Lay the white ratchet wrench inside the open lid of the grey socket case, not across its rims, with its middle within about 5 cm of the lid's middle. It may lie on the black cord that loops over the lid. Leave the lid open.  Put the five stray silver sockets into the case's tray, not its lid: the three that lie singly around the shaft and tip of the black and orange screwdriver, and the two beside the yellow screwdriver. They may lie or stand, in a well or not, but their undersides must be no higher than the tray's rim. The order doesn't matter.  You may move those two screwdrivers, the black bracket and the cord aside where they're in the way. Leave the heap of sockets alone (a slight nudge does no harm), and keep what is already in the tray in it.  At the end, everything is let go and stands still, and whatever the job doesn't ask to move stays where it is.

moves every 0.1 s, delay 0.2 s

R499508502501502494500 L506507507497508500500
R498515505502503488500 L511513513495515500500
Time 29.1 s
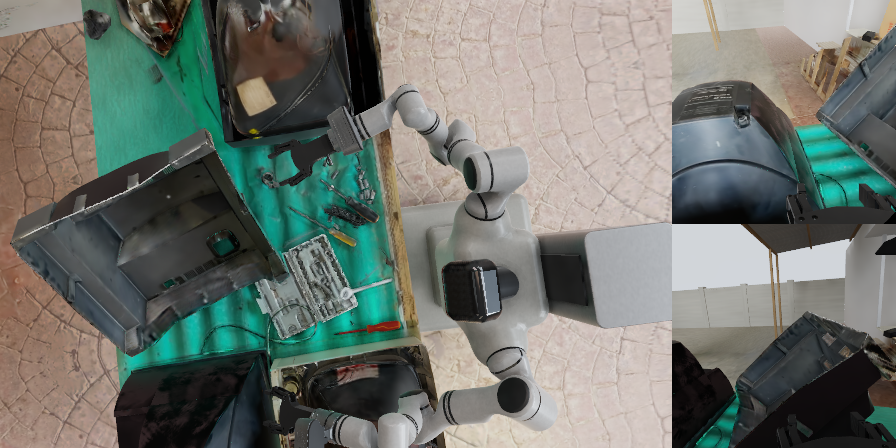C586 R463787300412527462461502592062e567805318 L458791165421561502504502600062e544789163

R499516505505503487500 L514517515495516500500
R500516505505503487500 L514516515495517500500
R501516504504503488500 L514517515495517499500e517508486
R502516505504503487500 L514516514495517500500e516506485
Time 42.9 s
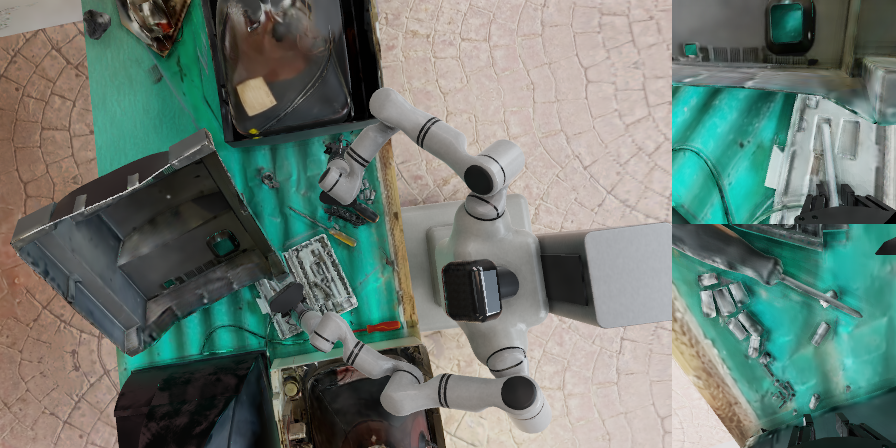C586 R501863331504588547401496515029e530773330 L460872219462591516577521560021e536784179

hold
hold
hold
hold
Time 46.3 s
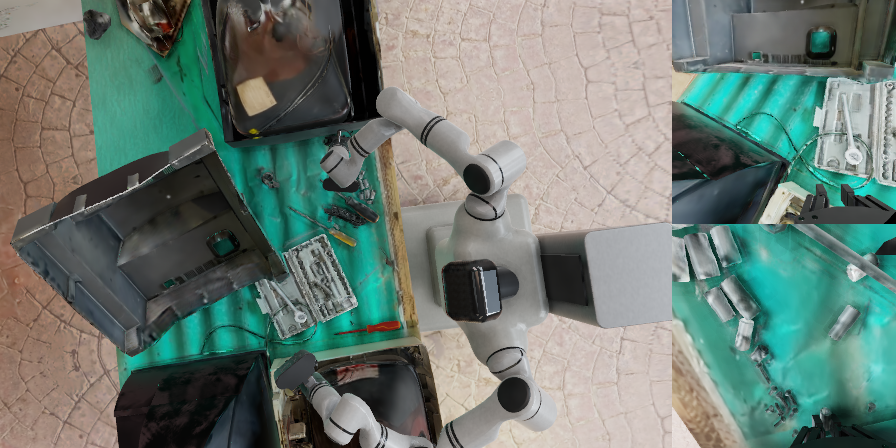C586 R501878340504590543400500508011e535777333 L469826184462591517577521560021e542770143

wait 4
R500485493
R499470486
R495468479500499501490
R494472475500497501490
R494485470500496501490
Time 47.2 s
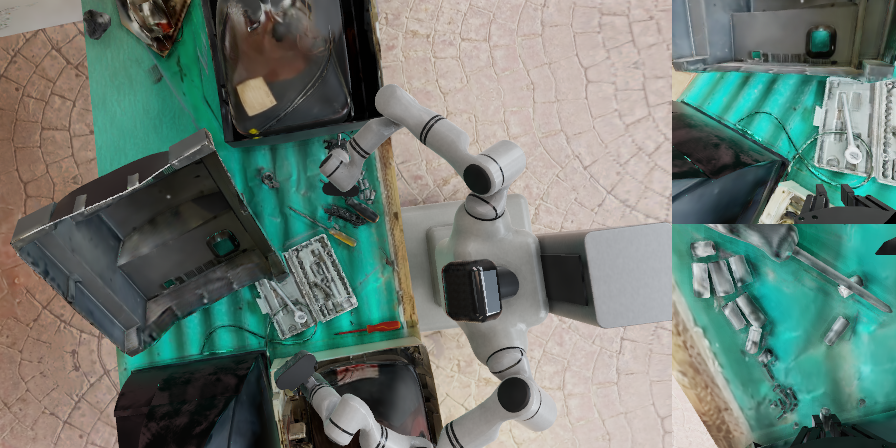C586 R501871335504590542400500508011e533775333 L470826184462591517577521560021e542770143

R493494470500495502490
R495500467500494501490
R494500468500495501490
R494500468500494501491
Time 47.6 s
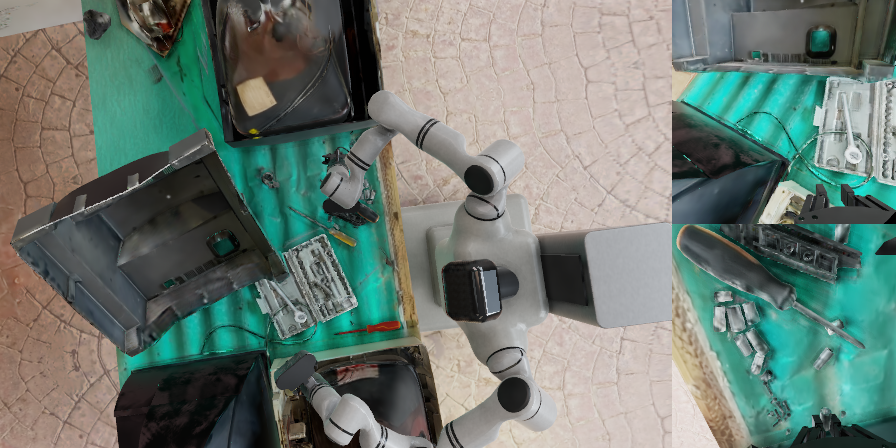C586 R499865323500591542400499502011e529774328 L470826184462591517577521560021e542770143

R494500469500494501491
R494500468500495501491
R494500468500495502490
R494500468500494502490e495509476
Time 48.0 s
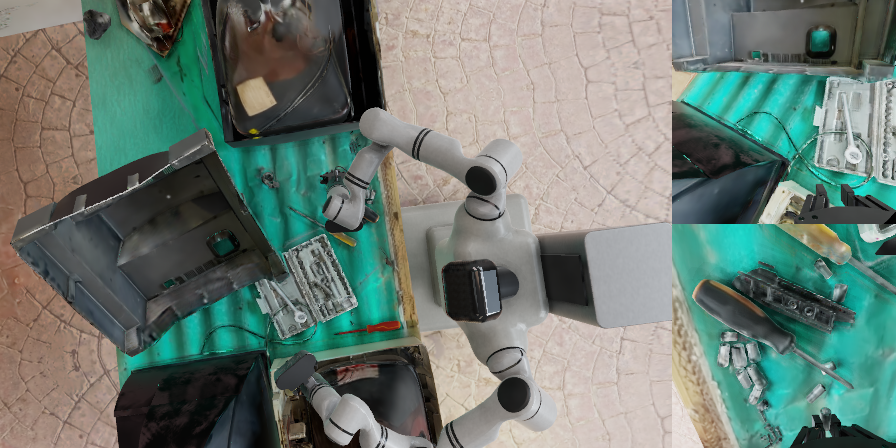C586 R496865310496591542400498494011e525776320 L470826184462591517577521560021e542770143

R494500469500494501491
R494500467500495501491
R494499467500495501491
R494499467500494501491
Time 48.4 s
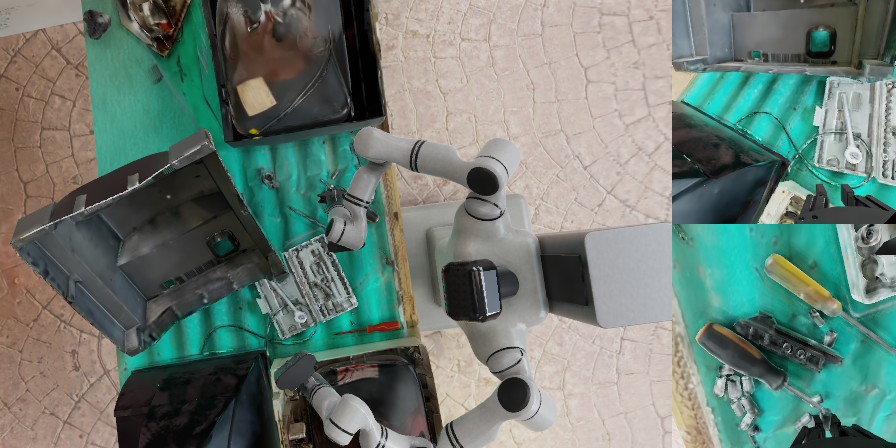C586 R494865297491591541401496487011e522779310 L470826184462591517577521560021e542770143

R494500468500494502491
R494500467500495502491
R494500467500495501490
R494500466499494501490
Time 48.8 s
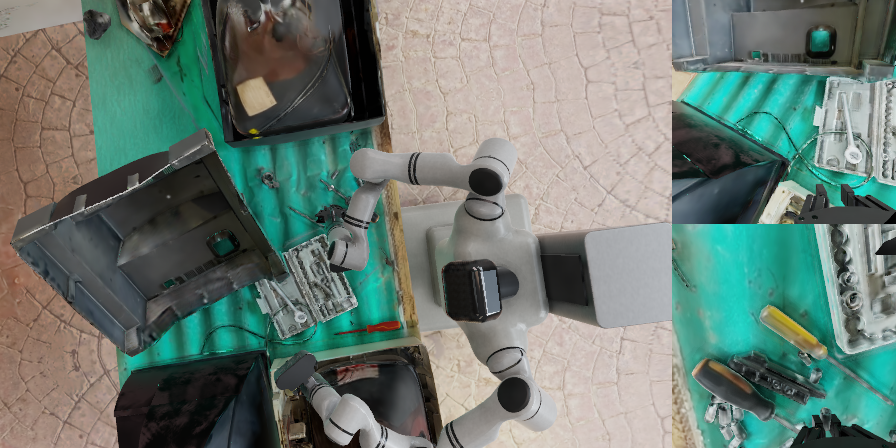C586 R492865285487591540402494480011e520779300 L470826184462591517577521560021e542770143

R494500466499494501491
R494500467500494502491
R494499466499495502491
R495507472499496501491
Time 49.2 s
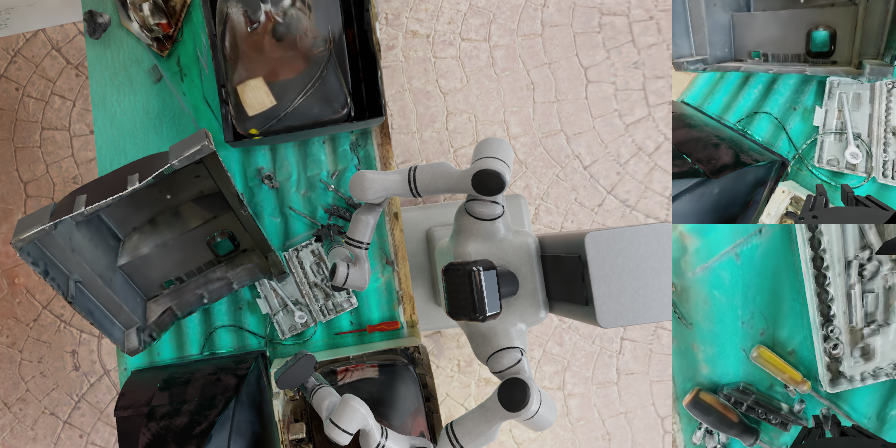C586 R489865270482590539404493472011e520779287 L470826184462591517577521560021e542770143

R496514479500496501491
R499510489500497501514
R500503496500499500513
R499500501500500500510
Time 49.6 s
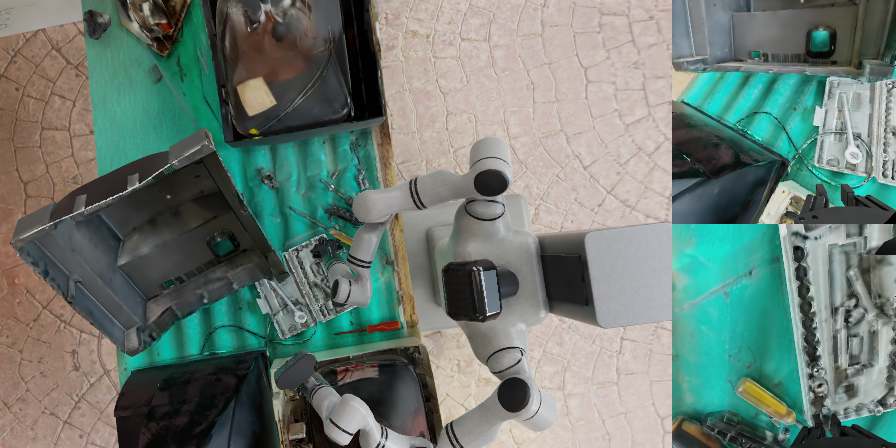C586 R488869260479591537406491467012e521779277 L470826184462591517577521560021e542770143

hold
hold
R499500502
R499500501
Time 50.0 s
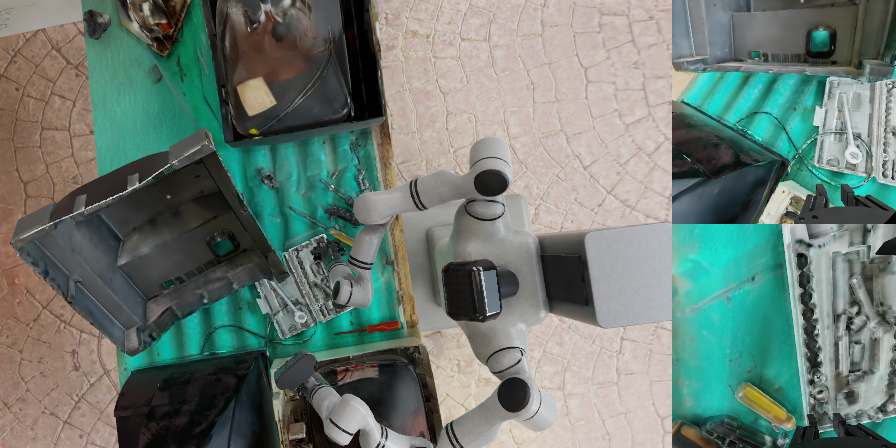C586 R488869259479591537406492466022e522779277 L470826184462591517577521560021e542770143

R500484504497503499500
R502468508495506499500
R501478518492510498500
R503494521489512496500
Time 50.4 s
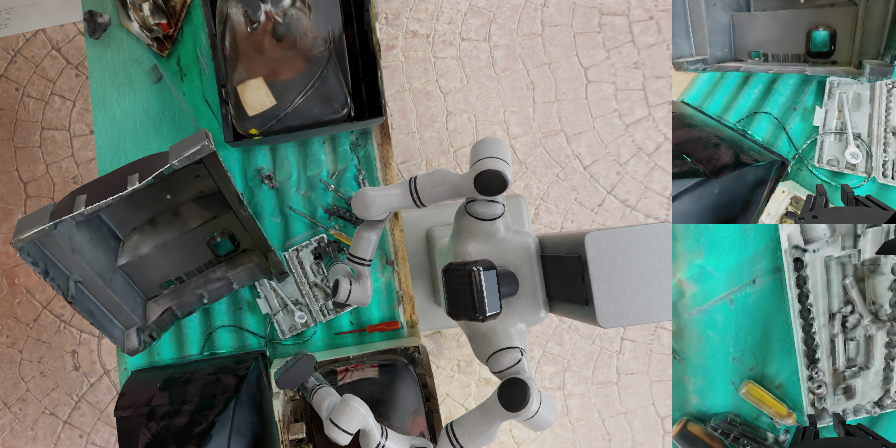C586 R488865260480592534405491469022e520778281 L470826184462591517577521560021e542770143

R505500524488514496500
R505500521488514496500
R503501514494508497500
R502501511494507498500
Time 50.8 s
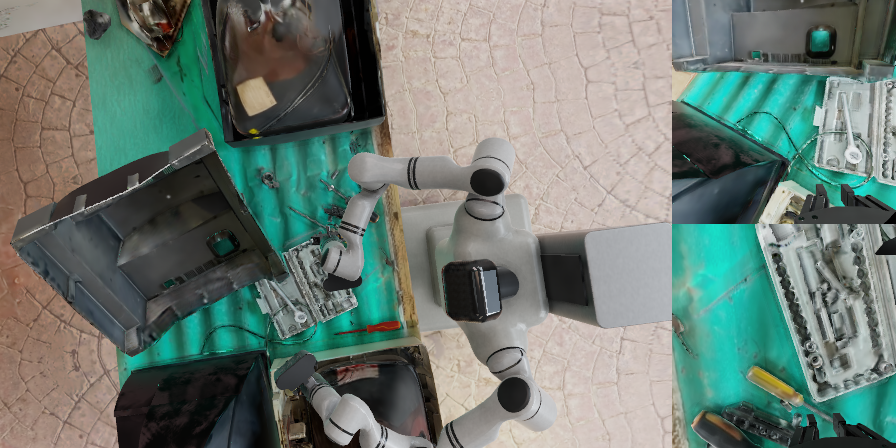C586 R490861266488597523402492485022e518777295 L470826184462591517577521560021e542770143

R504500509491508497500
R503500515493508497500
R502500508496504499500
R502501505497504499500
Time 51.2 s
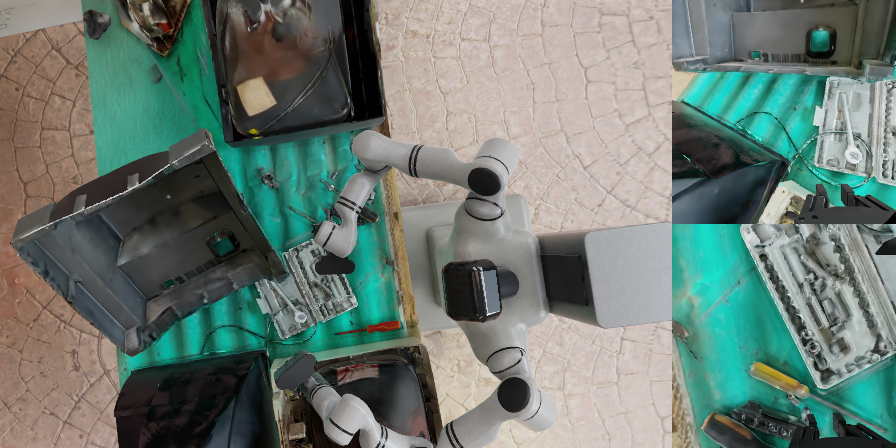C586 R491861272495599512400495500022e521778307 L470826184462591517577521560021e542770143

R502500505496504499500
R502500508495505498500
R502500507495505498500
R502500507496505499500
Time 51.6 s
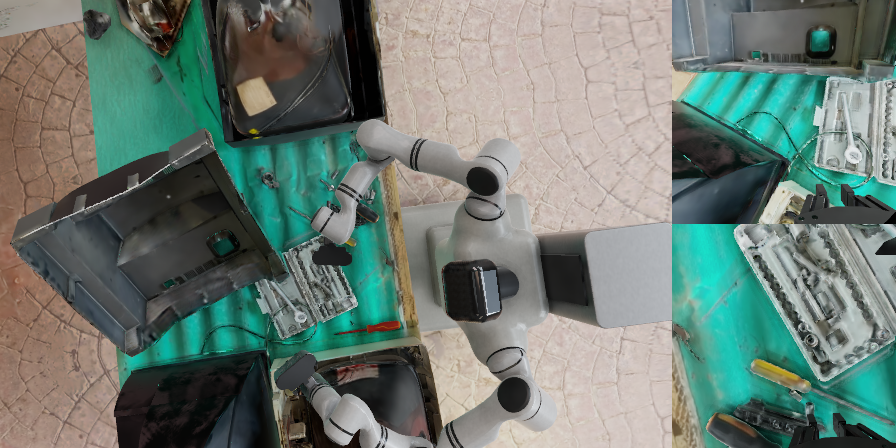C586 R492861274498600506400497506022e523779313 L470826184462591517577521560021e542770143

R502500505497503499500
R501501503
hold
hold
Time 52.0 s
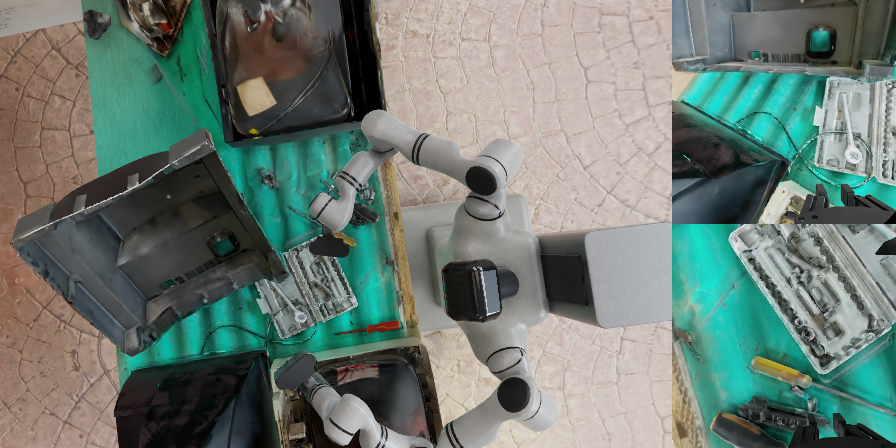C586 R492861277499600501401499511022e525779317 L470826184462591517577521560021e542770143

hold
R501512499
R501525498
R502519499
R502515498
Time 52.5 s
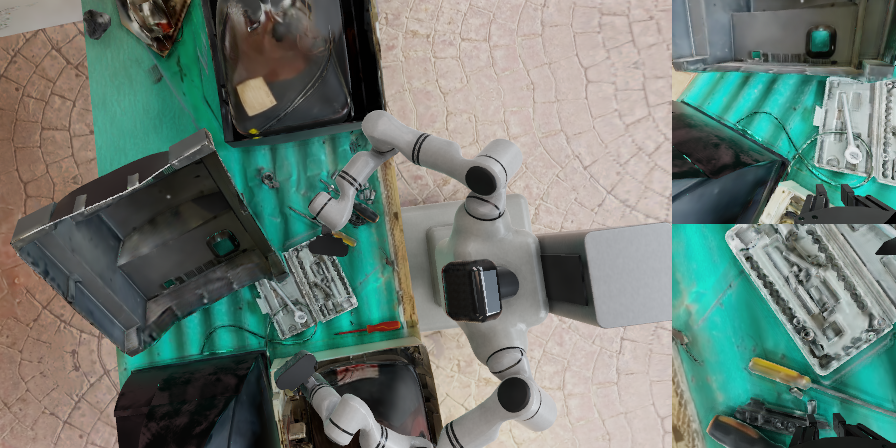C586 R492864277499600501401499512022e526780317 L470826184462591517577521560021e542770143

R500518499
R502514500
R501511499
R500512499
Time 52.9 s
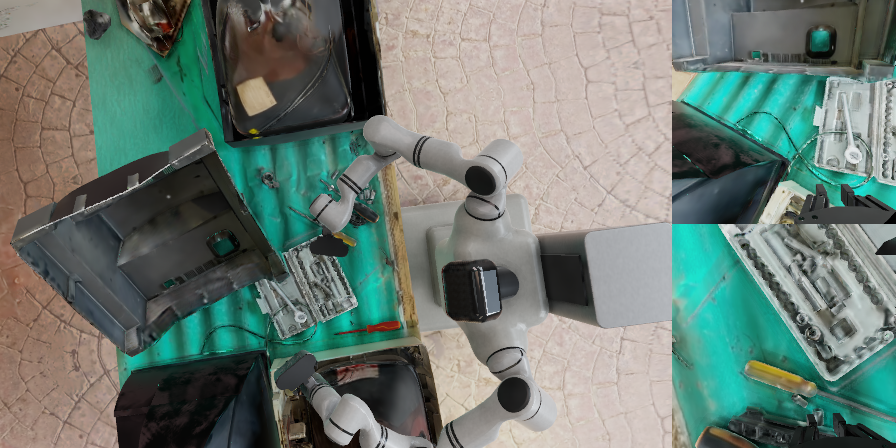C586 R492871276500600501401500512022e527783315 L470826184462591517577521560021e542770143

R501509499
R501505501
R501504503
R501504505
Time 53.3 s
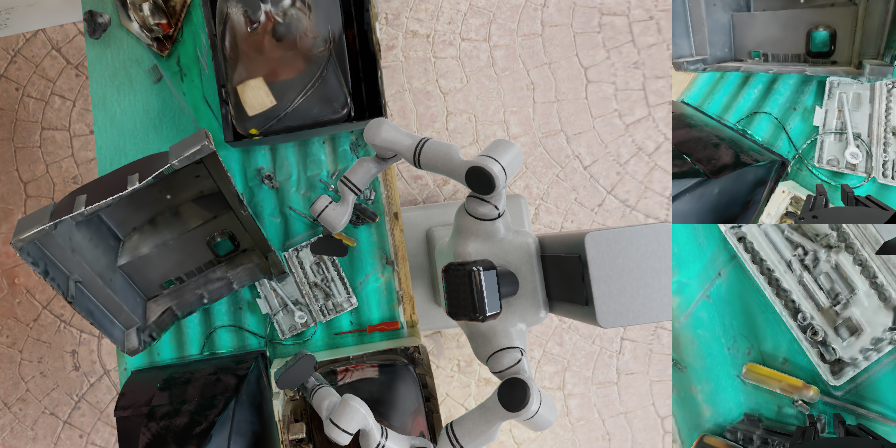C586 R492875276500600501401500512022e528785315 L470826184462591517577521560021e542770143

R501503505
R501504504
R500505502
R500506501
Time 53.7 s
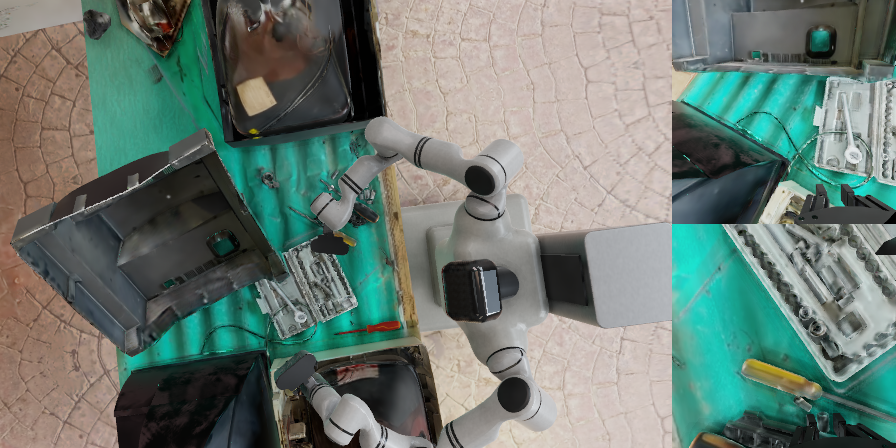C586 R493876277500600500401500512022e528785315 L470826184462591517577521560021e542770143

R501506499
R501504499
R501502499
R500501500500500500478
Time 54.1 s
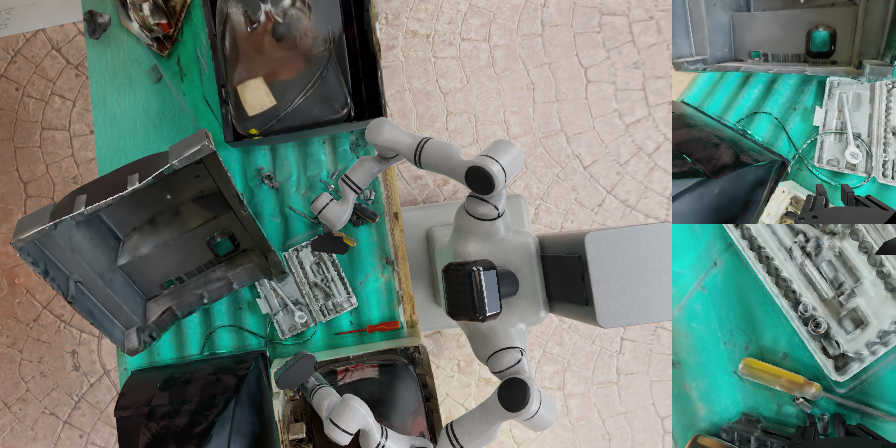C586 R493878278500600501401500512022e529786315 L470826184462591517577521560021e542770143

R500501500500500500478
R501501500500500500488
R501501500500500500489
R501501500500500500489
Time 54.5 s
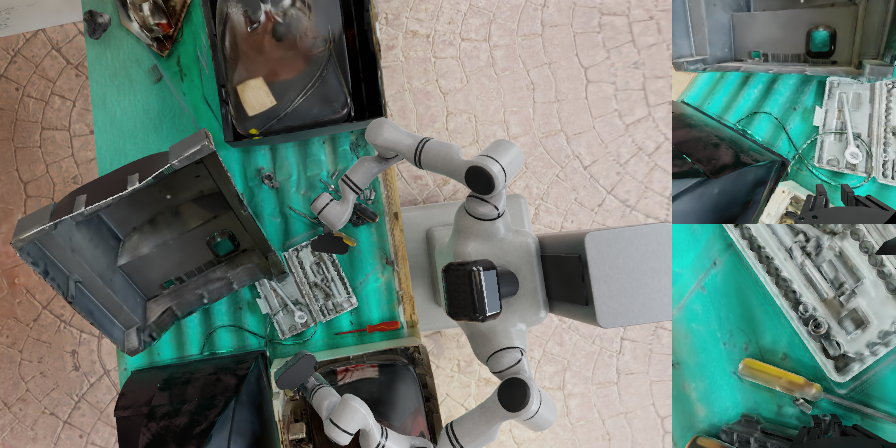C586 R493878278500600501401500512013e529785315 L470826184462591517577521560021e542770143

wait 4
R500484500
R500467499499502501490
R493466490497508504490
R490474482495512506490
R487486474495512507490
R487496473495512507490
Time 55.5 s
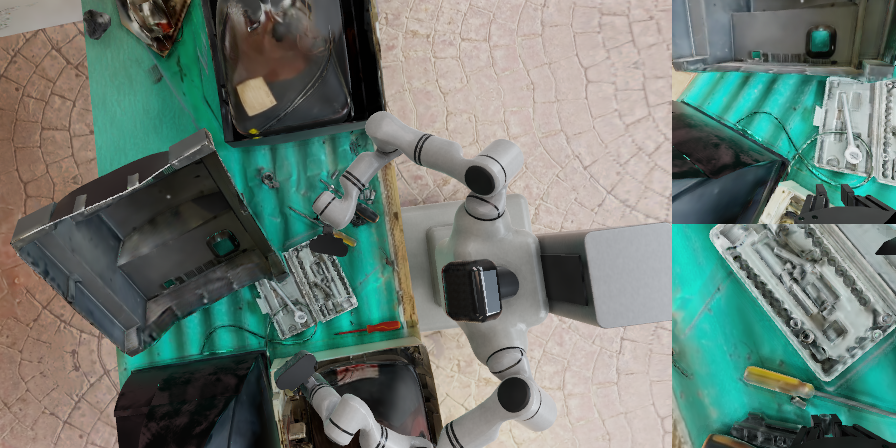C586 R492868274496600497402497521013e528784317 L470826184462591517577521560021e542770143

R488499468494511507490
R488499468494511507490
R488500469495511506490
R488501468495511506490
